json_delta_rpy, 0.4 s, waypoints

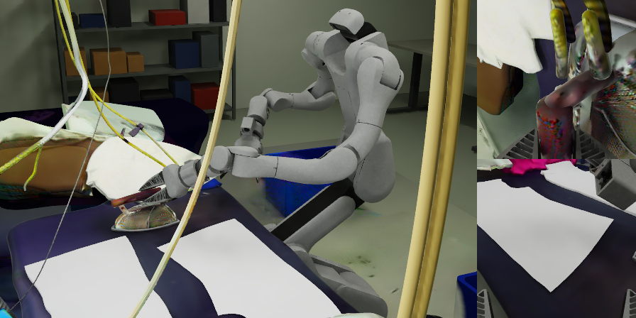R 357 -48 110, 50 71 -50, 82 -58 0, 119. L 681 -40 98, 61 -61 -50, -9 58 -81, 31. Camera 977 1618 826, -33 -88 -34, -94 35 0

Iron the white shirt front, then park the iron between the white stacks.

{"right": {"position": {"x": -0.6, "y": -0.3, "z": -0.9}, "rotation": {"roll": -0.5, "pitch": 0.6, "yaw": -0.1}, "grip": 1.00}, "left": {"position": {"x": -3.4, "y": -7.4, "z": -1.3}, "rotation": {"roll": -0.4, "pitch": 0.1, "yaw": -0.8}, "grip": 0.00}}
